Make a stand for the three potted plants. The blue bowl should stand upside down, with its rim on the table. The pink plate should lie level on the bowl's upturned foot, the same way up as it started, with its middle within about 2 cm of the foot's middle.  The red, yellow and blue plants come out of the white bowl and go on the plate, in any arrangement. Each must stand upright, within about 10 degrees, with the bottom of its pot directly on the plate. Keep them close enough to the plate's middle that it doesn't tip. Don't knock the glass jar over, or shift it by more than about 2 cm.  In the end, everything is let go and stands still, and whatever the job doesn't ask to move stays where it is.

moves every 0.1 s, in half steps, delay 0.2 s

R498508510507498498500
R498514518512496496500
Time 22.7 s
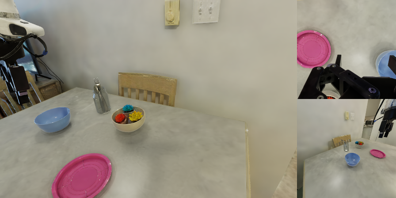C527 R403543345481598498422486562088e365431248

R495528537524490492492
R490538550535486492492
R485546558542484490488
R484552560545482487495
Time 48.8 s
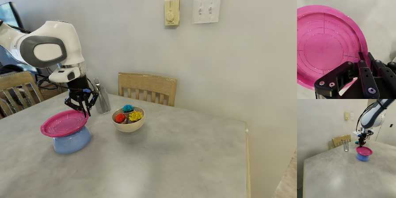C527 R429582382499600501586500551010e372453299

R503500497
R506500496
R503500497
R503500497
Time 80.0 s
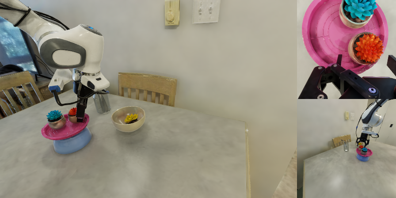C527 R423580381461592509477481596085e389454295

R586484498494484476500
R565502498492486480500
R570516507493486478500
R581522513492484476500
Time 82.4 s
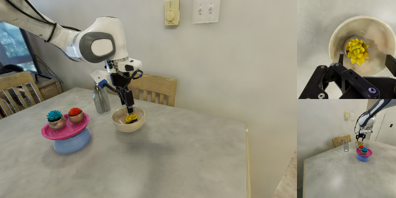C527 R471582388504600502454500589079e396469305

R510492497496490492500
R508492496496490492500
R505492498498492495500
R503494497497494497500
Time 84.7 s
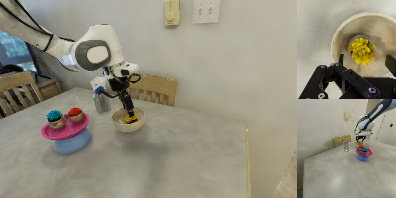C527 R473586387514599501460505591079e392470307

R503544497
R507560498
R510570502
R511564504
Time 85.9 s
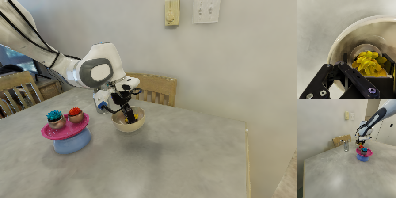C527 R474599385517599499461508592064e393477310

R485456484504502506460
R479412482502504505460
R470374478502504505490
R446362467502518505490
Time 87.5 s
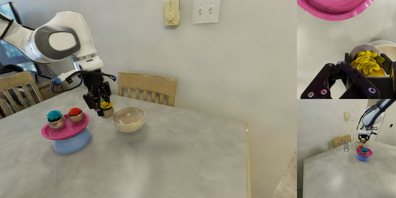C527 R450576376514599495526501597061e375454299

R404474443504554508490
R404474443504554508490
R405474446504554508490
R407478446504554508490
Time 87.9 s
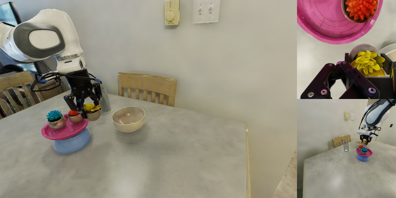C527 R438574371511599494552500585061e370448294

R416482452504550508490
R432486460502538507490
R444490467502532505490
R454494470502526505490
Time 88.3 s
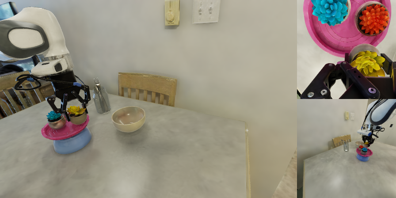C527 R427574366507599493573500568061e367444288

R458496474503524503490
R467494479503516503490
R475496487503510503490
R480500490503506503490
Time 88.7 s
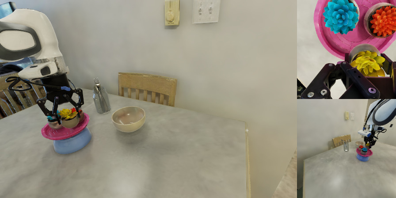C527 R421575363505599491582500558061e366442285

R486502493504504501490
R485506494506504502490
R484510496505504504490
R484508498
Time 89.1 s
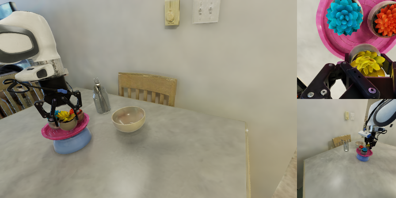C527 R420576361505599491584500555061e365442285

R485504501
R484500503
R485500505
R485500505
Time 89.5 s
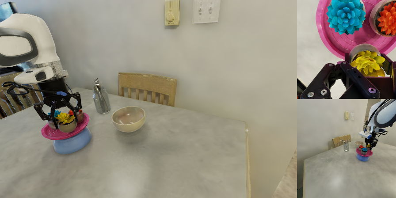C527 R420577360505599491584500554061e365442285

R488498504
R491498501
R494496500
R496496499
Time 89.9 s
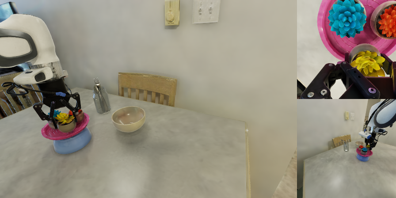C527 R419578361504600493585500553061e365442285

R496496499
R498496499
R498496499
R498496499
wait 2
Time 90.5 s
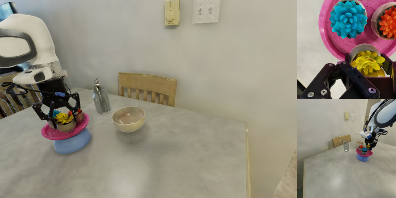C527 R418577361504600493585501553061e365442285

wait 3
R498512506499500497490
R495522513
R494530515
R499538515
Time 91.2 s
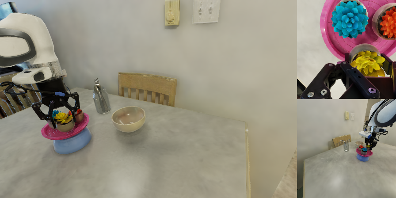C527 R417577361503600494584501554061e365442284

R507538511
R512532509
R514524507
R514516507
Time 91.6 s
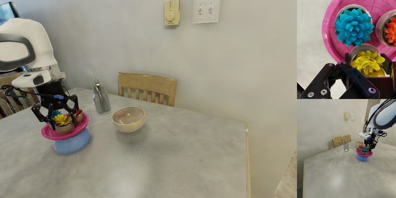C527 R415580362503600494584501554061e364443286

R514512509
R514510509
R512508509
R510508508
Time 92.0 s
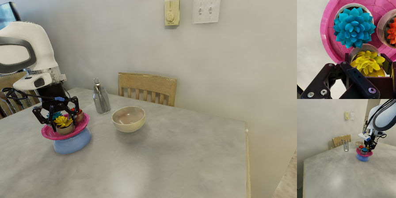C527 R416582362504600494584500554061e364443287

R506506507497500497523
R503506503496500499523
R502506501496500499523
R499504497498500499516
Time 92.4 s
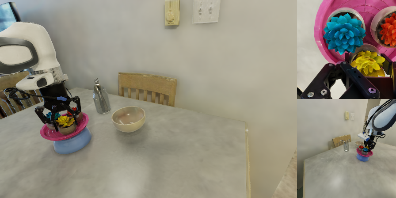C527 R417582363504600493584500554065e364444289

R488466481497500501507
R478428466
R480388473
R480358484
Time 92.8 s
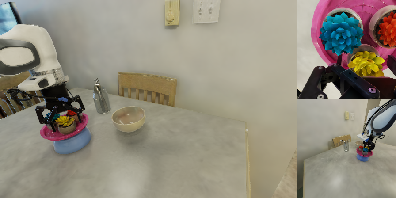C527 R417583363505600492584500554084e364444289

R482356491
R489366496
R494396498
R499424497
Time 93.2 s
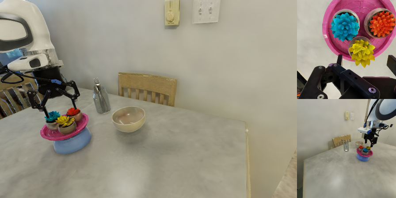C527 R417566364505600493583500555084e366439280

R498456493
R498478489497504497500
R497490484495504496500
R496494482495504496500
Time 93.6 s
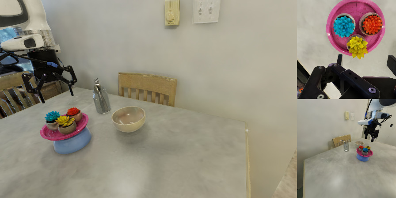C527 R417555366503600494584501555084e368436274

R495494483495502496500
R495492483
R497492486
R495494490
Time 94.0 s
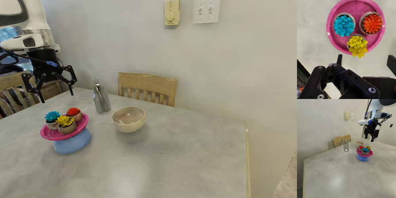C527 R417555366504600493584500555084e367436274

R496494492
R496498492
R498500495
R498502495
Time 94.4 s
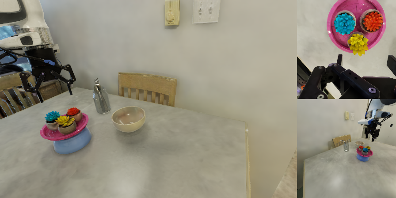C527 R417554365505600492584500554084e367436273

hold
hold
hold
R500502504
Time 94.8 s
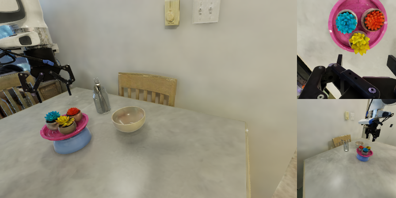C527 R416554364505600492584501554084e368436272

R500502504
R500502504
R500502504
R501502503
R501502503
R501502503
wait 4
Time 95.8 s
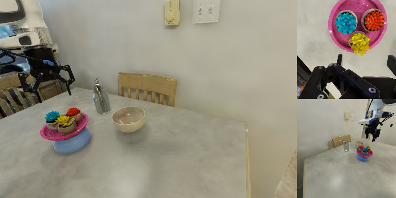C527 R416554364505600492584500554084e368436272

hold
hold
hold
hold
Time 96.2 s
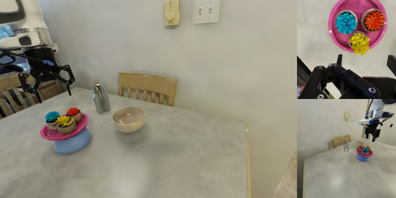C527 R416554364505600492584500554084e368436272

hold
hold
hold
hold
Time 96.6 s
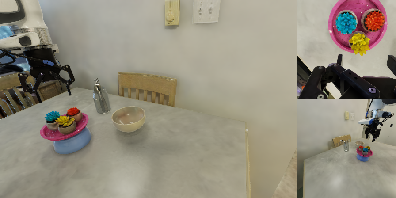C527 R416554364505600492584500554084e368436272

hold
hold
hold
hold
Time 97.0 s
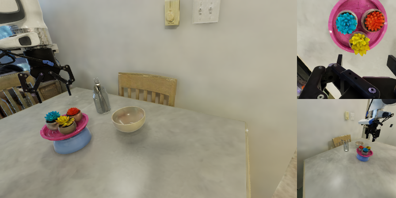C527 R416554364505600492584500554084e368436272

done
